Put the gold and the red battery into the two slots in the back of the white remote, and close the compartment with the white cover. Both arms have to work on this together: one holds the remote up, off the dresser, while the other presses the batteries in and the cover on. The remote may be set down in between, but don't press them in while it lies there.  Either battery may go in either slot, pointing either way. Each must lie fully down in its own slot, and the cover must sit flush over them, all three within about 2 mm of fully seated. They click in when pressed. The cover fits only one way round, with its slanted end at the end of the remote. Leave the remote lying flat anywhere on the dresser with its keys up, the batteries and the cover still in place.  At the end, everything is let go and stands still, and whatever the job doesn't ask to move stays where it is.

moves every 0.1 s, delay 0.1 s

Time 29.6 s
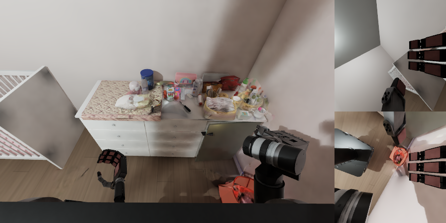C547 R621657325509577563582531451062e590653258 L401713332421562503522532408061e387651266 E500548

L536453524512489470500e503497507
L528447525513488470500e504498507
L519443526515488471500e503498506
L508441525515487473500e503498505
L498442521514486474500e504499504
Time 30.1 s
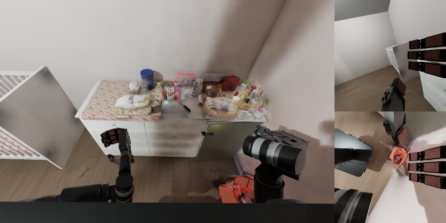C547 R621657325509577563582531451062e590653258 L415684346466593511559531426061e389649270 E500548

L491445517514486475500e503500503
L486451514514487478500e503500502
L482458510512488481500e503500502
L481465506510489484500e503500502
L483473503508491487500e503500502
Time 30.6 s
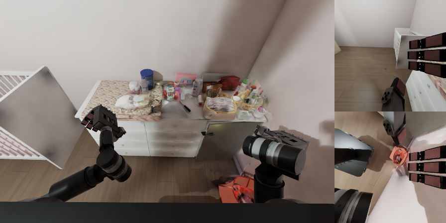C547 R621657325509577563582531451062e590653258 L408656354501595533586516452061e390649271 E500548

L488482501506493491500e502500501
L494490501503496495500e502500501
L500497501e501500500
L502501500
L502501500
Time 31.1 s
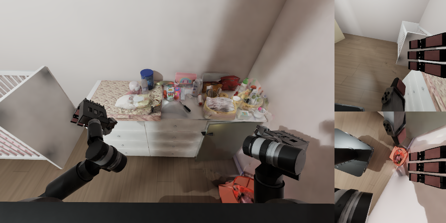C547 R621657325509577563582531451062e590653258 L402648355508591540592509461061e391649271 E500548

L502501500
L502501500
L503501500
L502501500
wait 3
B505501502
B509502504
B514504505
B518505507
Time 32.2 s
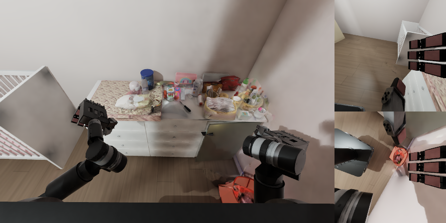C547 R621657326509577563582531451062e590653259 L403649355509591540592508461061e391649272 E500548

B520506508
B521507508
B521507509
B521507509
B521507509
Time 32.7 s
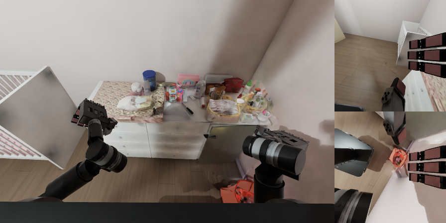C547 R620654325509577563582531451062e589651257 L402646354509591540592508461061e390646270 E500548

B521507509
B521507509
B521507509
B521507509
B521507509
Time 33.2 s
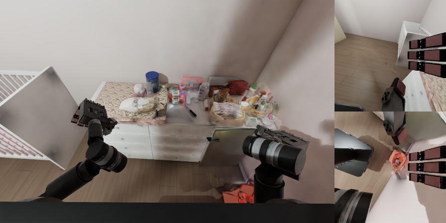C547 R620653324510577563581531451062e589650257 L402645354509591540591508460061e390645271 E500548

B521507509
B521507510
B521507510
B521507509
B521507509
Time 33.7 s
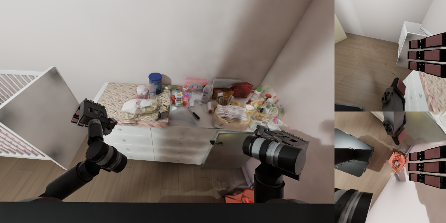C547 R627654325510577563581531451062e596651258 L409646355509591540591508460061e397646272 E500548

B521507509
B521507509
B521507509
B521507509
B521507509
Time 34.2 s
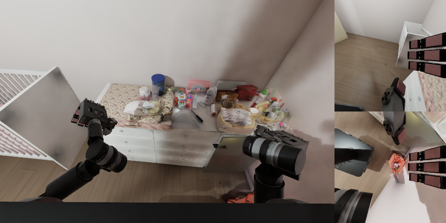C547 R620656323509577563582531451062e589653256 L402648353509591540592508461061e390648269 E500548

B521507509
B521507510
B521507509
B521507509
B521507509
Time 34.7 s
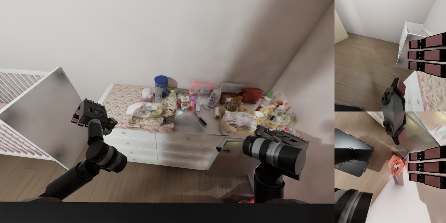C547 R621654325509577563582531451062e590651258 L403646355509591540591508461061e391647271 E500548

B521507509
B521507510
B521507510
B521507509
B521507509
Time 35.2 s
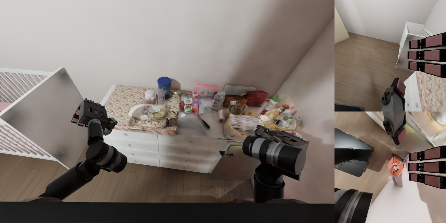C547 R621653322510577563581531451062e590650255 L403645352509591540591508460061e391645269 E500548

B521506509
B521506509
B521506509
B521507509
B521507509
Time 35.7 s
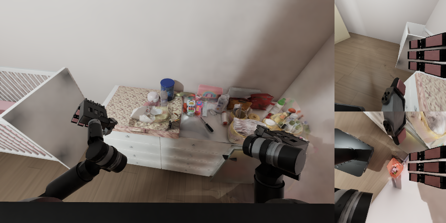C547 R622654324510577563581531450062e591651257 L404646355509591540591508460061e392646272 E500548

B521507509
B521507510
B521507510
B521507509
B521507509
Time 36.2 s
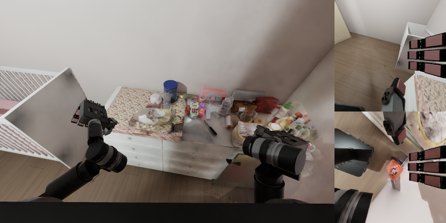C547 R621653325509577563582531451062e590649257 L403645354509591540592508461061e391645271 E500548

B522507509
B522507509
B522507509
B521507509
B521507509
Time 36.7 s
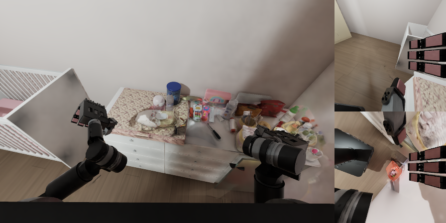C546 R620650325510577563581531451062e589647258 L402642355509591540591508460061e390642272 E500548

B521507509
B521506510
B521506510
B521506509
B521507509
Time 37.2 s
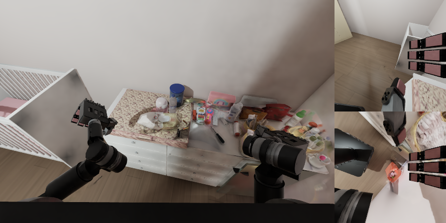C547 R620652325509577563582531451062e590649258 L402645354509591540592508461061e391645271 E500548

B521507509
B521507509
B522507509
B522507509
B522507509
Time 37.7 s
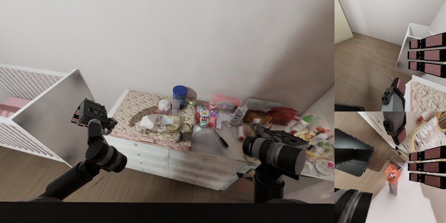C547 R618656322510577563581531450062e587653254 L400648352509591540591508460061e388648269 E500548

B521507509
B521507510
B521506510
B521506509
B521506509
